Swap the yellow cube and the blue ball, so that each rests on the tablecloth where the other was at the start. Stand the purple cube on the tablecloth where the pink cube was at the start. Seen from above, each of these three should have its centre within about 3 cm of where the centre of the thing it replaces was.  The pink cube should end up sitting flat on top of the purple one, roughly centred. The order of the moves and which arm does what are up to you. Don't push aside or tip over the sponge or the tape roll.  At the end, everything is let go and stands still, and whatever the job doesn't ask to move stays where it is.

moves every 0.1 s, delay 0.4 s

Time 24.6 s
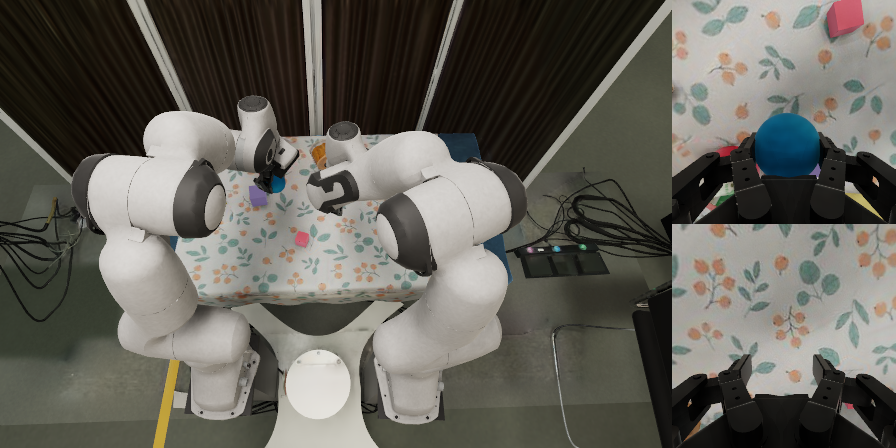C563 R511762400502600499462500408061e542624317 L458760419503600498447500415052e432627328

R547495497501497503500 L540508516502508504490
R546495498501497503500 L539508516502508503490
R542494499501497503500 L539509517502508503490
R539494499501497503500 L539510518502509503490
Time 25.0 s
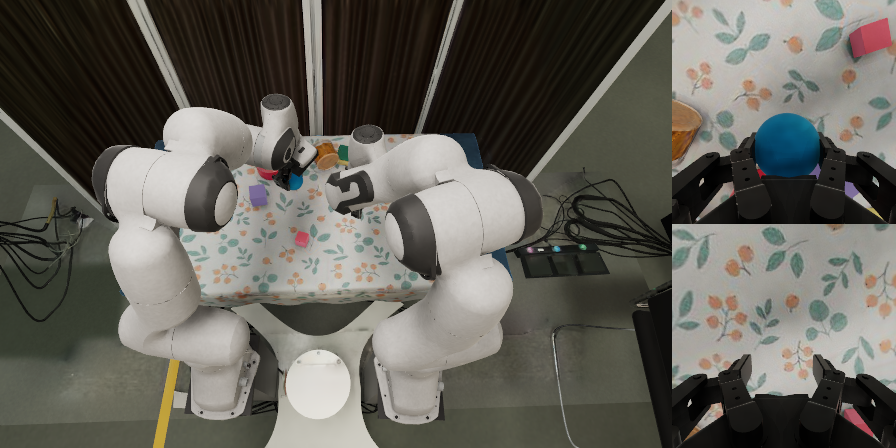C563 R523763398503600499464500407061e545623314 L469761422503600499442501419052e436630333

R534494500501497503500 L537510518502508504490
R527494502501498503500 L538513518502508504490
R520494503501498503500 L539515518502508504490
R514494504501499502500 L534515518502508503490
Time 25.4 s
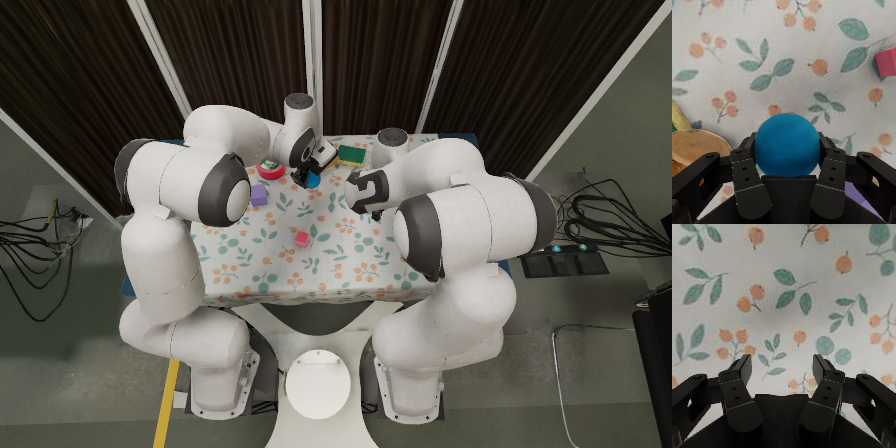C563 R537763396502600499467500406061e548622312 L483764425503600498436501423052e440634338

R508494505502499502500 L527519516502507503490
R505494505 L518521515503505503490
R504494506 L511521514503504503490
R504494506 L505514512503503503490
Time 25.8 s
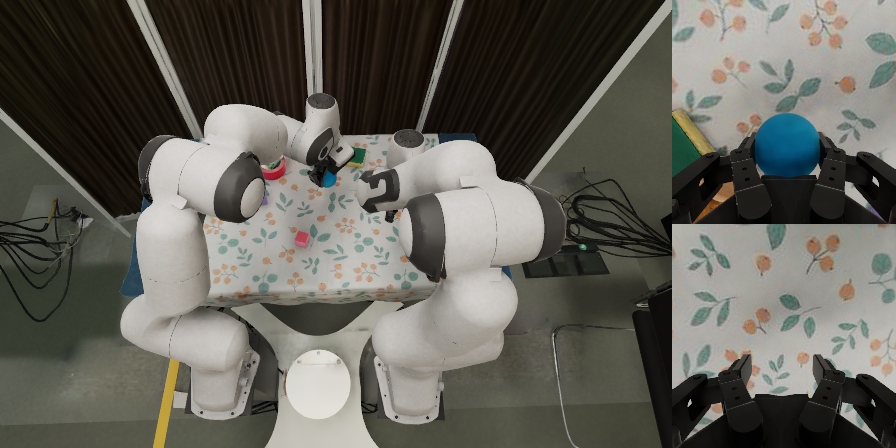C563 R545763395502600499469499405061e549622311 L496768428503600498431500427052e445640344

R504494506 L501512511504503503490
R504494506 L499509510504503503490
R503495505 L498508510505503503490
R501496504 L498508509505502503490
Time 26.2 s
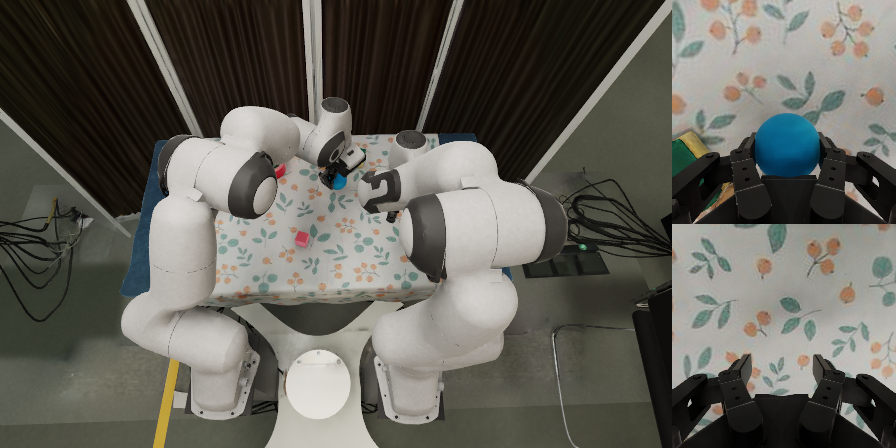C563 R545763395502600499469500405061e549622310 L503774430503600496429499430052e449646348

R499498503 L498508509505502502490
R498499502 L498506509505502502490
R498500502 L498506510505502502490
R498501502 L497506510505502503490
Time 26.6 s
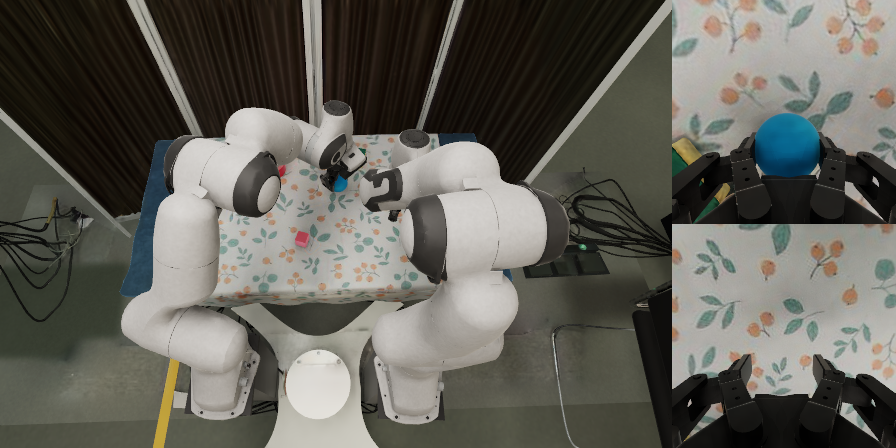C563 R547762396501600500469501405061e550621310 L503778430502600496429498430052e449648351

R498501501 L497504510505502503490
R498501501 L497502510505503503490
R498501500 L497501510505503503490
R499502500 L497501510505503503490
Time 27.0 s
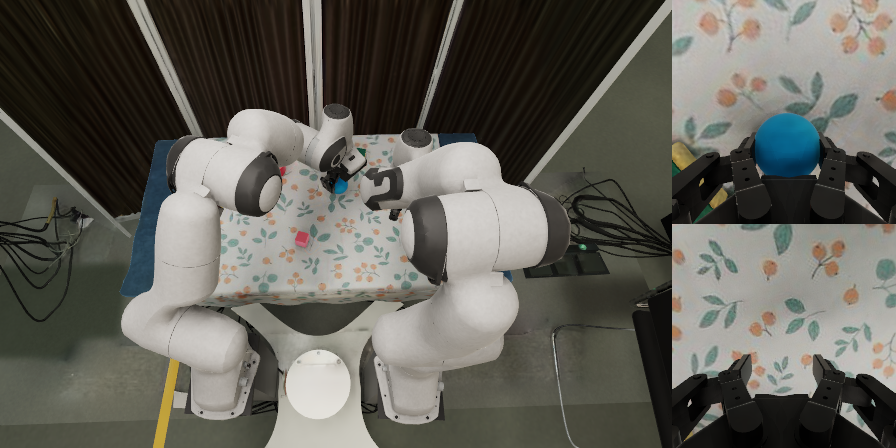C563 R547761396500600501469501405061e550621309 L503781430502600496429499430052e450650352

L497501510505503502490
L497500510505502502490
L497501508504502502490
L497501505503501502490
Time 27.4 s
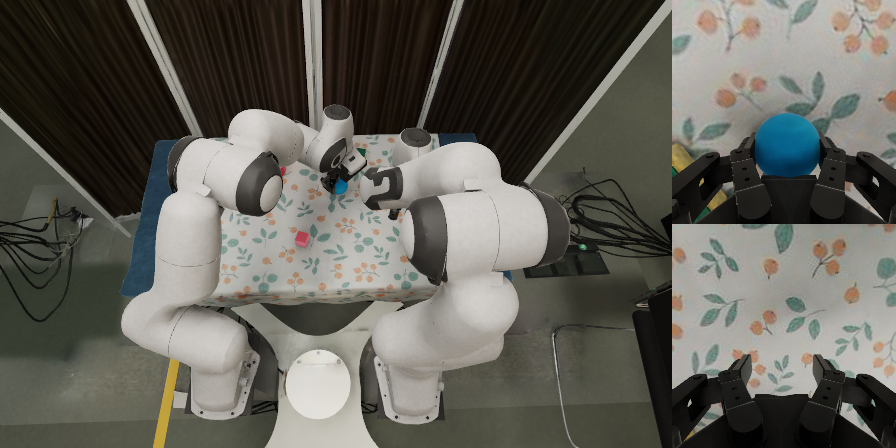C563 R546761397500600501469501405061e550621309 L504781430502600496429498430052e450650352

L498501503
L498501501
hold
hold
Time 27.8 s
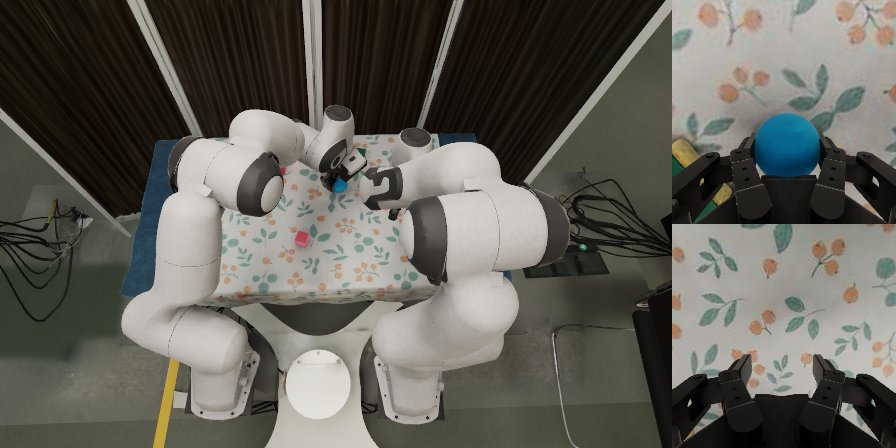C563 R546761396500600501470501405061e550621309 L503781432501600499427500431052e450650352

hold
hold
hold
hold
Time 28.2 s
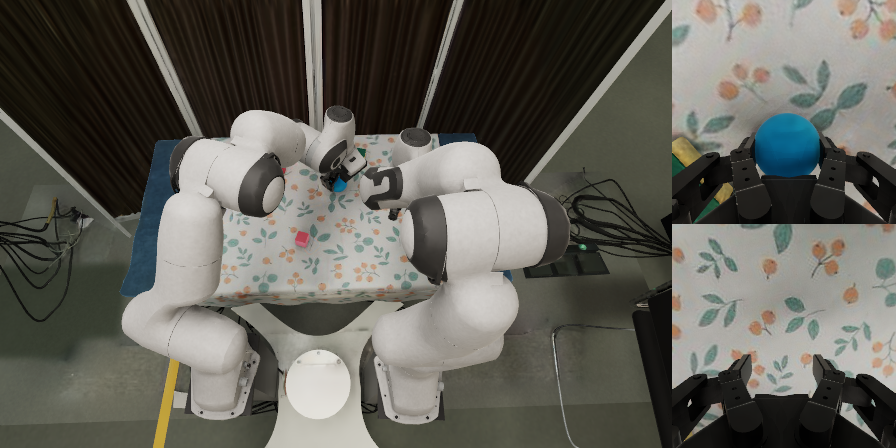C563 R546761396500600501469501405061e550621309 L503782433500600500427500431052e451650352

hold
hold
L500500499499500500533
L500500499499500500533
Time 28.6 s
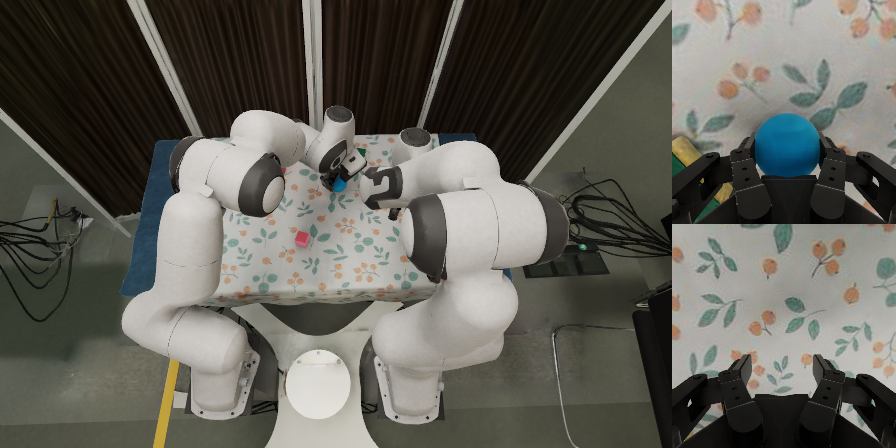C563 R546762397500600500469500405061e550622310 L503782433500600500427500431052e451650352

L500500499499500500533
L500500499499500500527
L500498500500500500515
L501497500
L501496500
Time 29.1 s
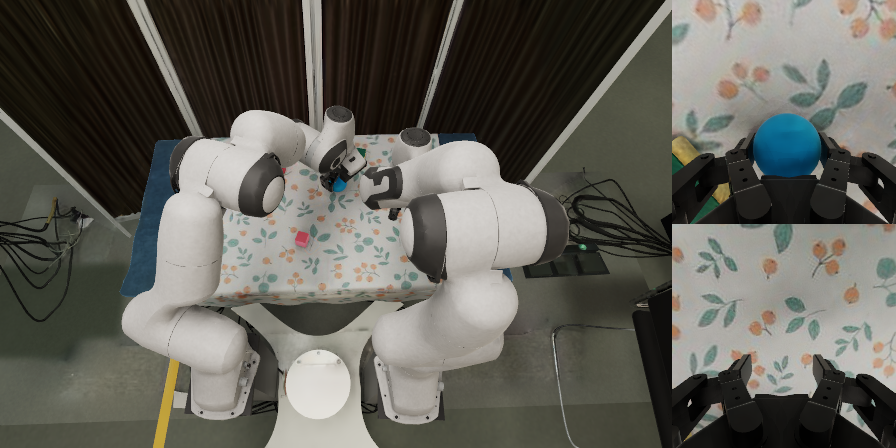C563 R546762397500600500469500405061e550622310 L503782433499600500427500431063e451651352

L501496500
L501497500
L501497499
L500498499
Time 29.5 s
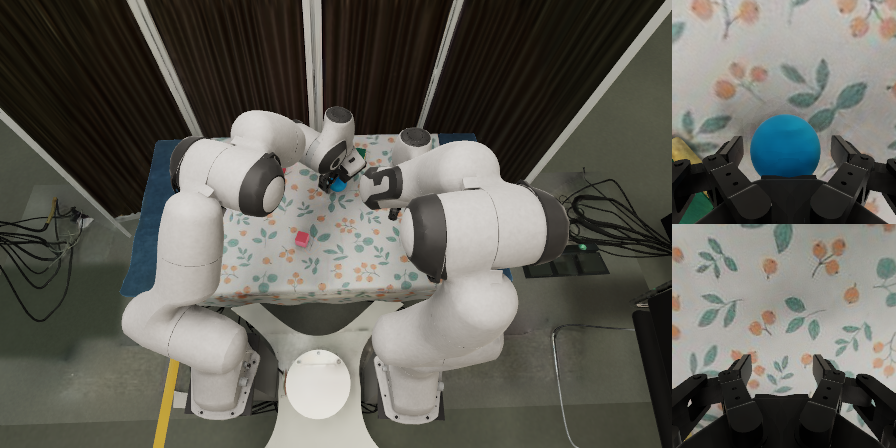C563 R546762397500600500469500405061e550622310 L502782432499600500427500431084e451651352

L500498498
L500498498
L500492498
L500486498
L500471498
L499458498
L498458498
L498454497499499499492
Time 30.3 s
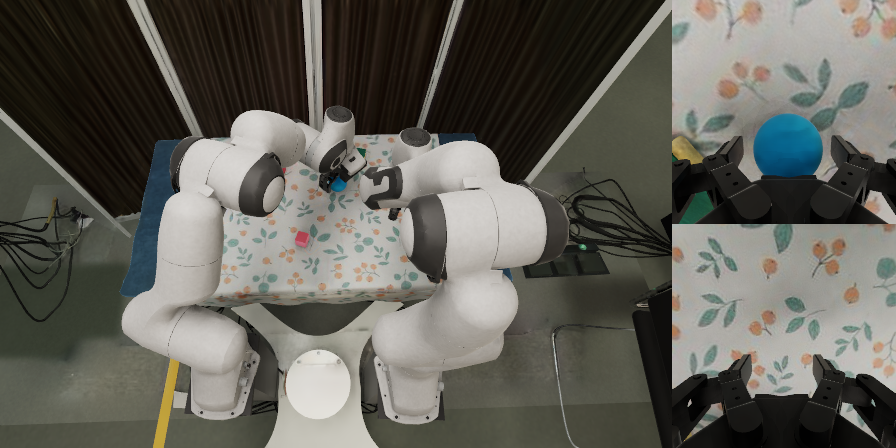C563 R546762397500600500469500405061e550622310 L503782433500600500427500431084e451650352

L497453496499499499492
L497460495498499499492
L493465493498493498500
L490471492498488498500
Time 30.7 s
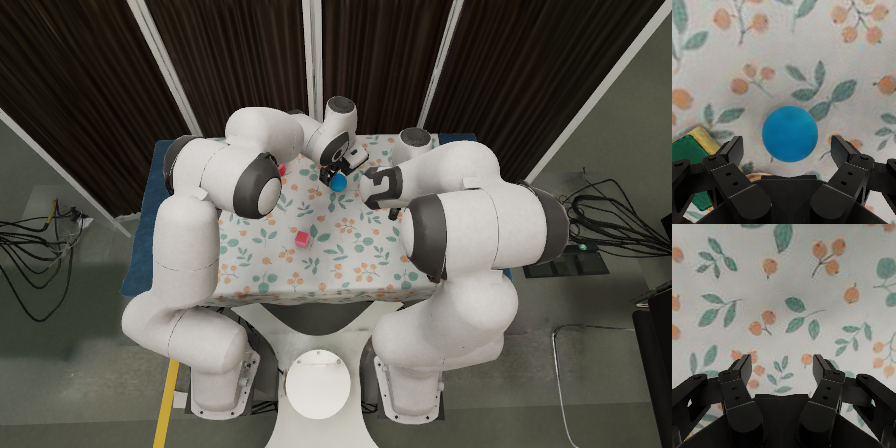C563 R546762397500600500469500405061e550622310 L503772434499600501427500432084e450646349

L485479490498481497500
L480485488498477497500
L476490487498474497500
L473493486498473497500
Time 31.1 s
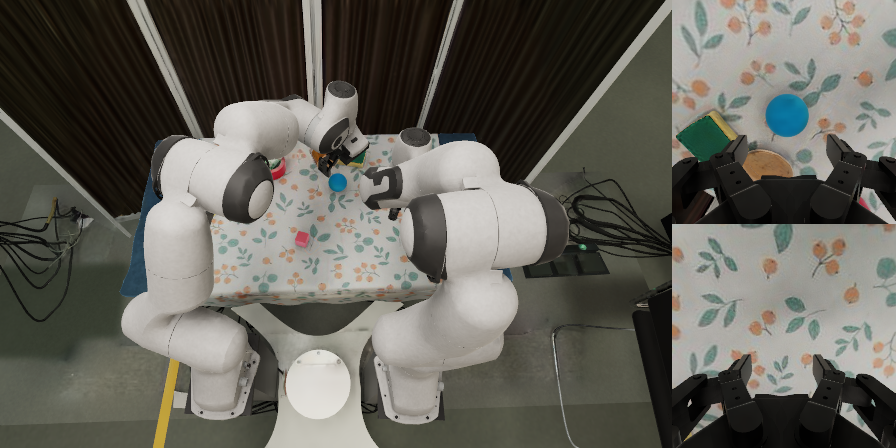C563 R546762397500600500469500405061e550622310 L502760434497600502429499430076e447641344

L473495486499472497500
L474496486499472497500
L476497487499472497500
L477497488500473496500
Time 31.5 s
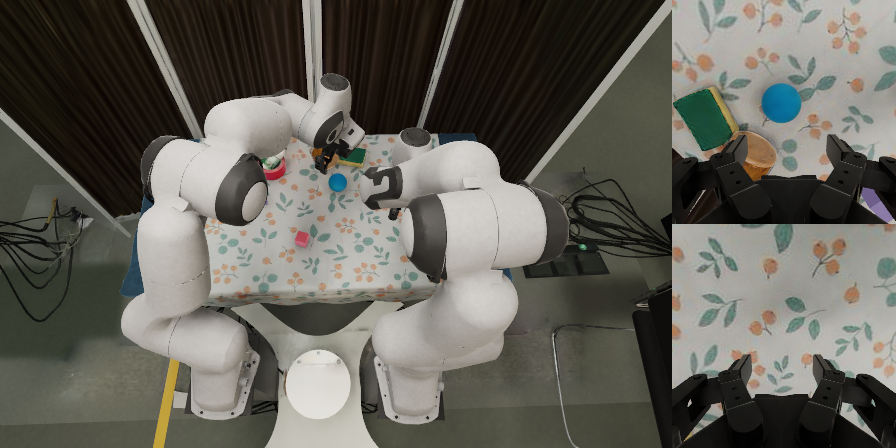C563 R546762397500600500469500405061e550622310 L497755434497600501446499416076e445638341

L478498489500473496500
L478499489501472496500
L478500488501472496500
L478500488501472496500
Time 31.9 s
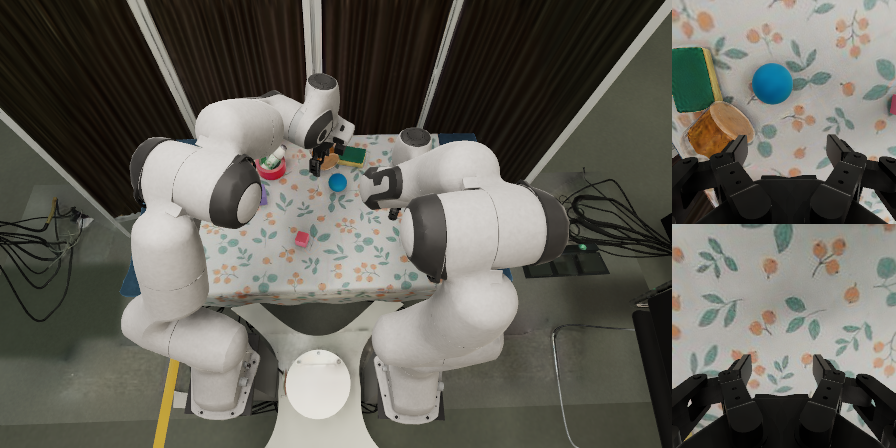C563 R546762397500600500469500405061e550622310 L489754432496600500470498404076e443635338

L478500488501472496500
L478500488501472496500
L478500489501472497500
L479501489501473497500
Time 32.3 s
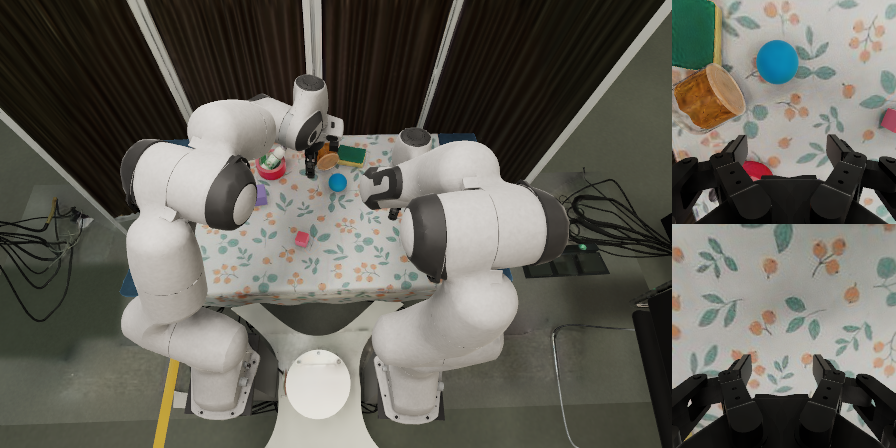C563 R546762397500600500469500405061e550622310 L482754431497600499497499400076e442633336

R494500499 L479501489501473496500
R488500498 L480501489501472496500
R474501495 L481501489501473496500
R462503492 L482500489501474496500
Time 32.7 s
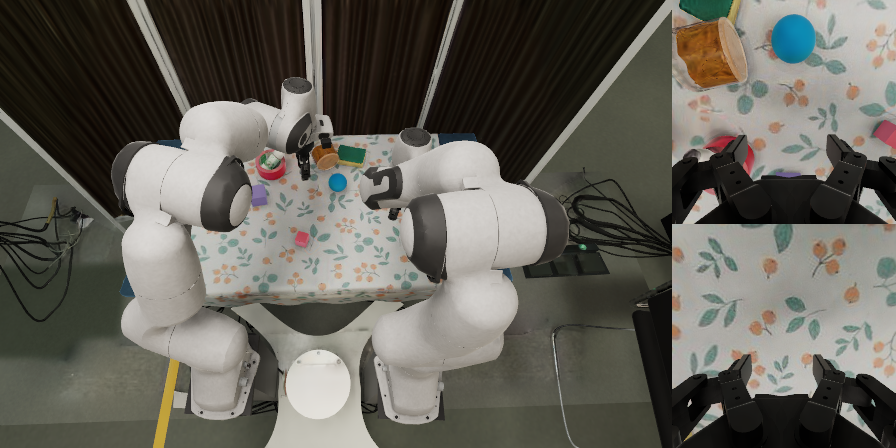C563 R546762397500600500469500405061e550622310 L474755429497600499524500403076e440632334

R463503492 L487500490501480496500
R460504491 L488500490501481496500
R459504490 L489500491501481496500
R460504491 L489500491501481497500
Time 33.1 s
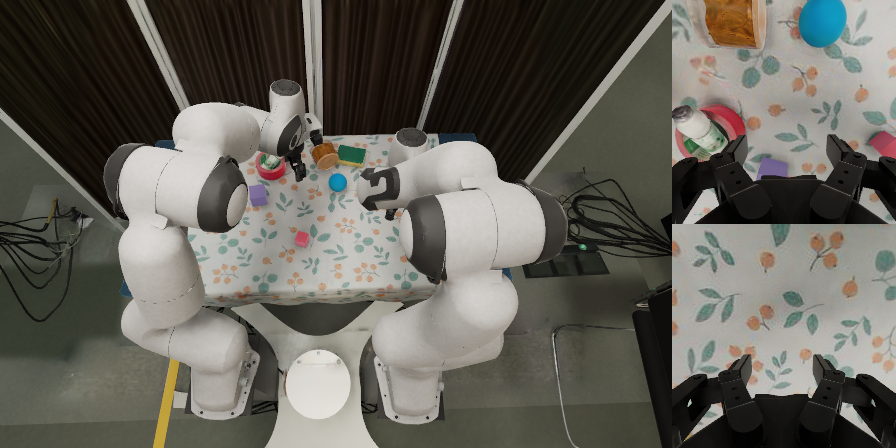C563 R543762396500600500469500405061e549622310 L467756428497600499549501413076e439631333

R457504491 L488500491501481497500
R455505491 L488500491502481497500
R457506492 L488500491502481496500
R456507492 L488500491502481496500
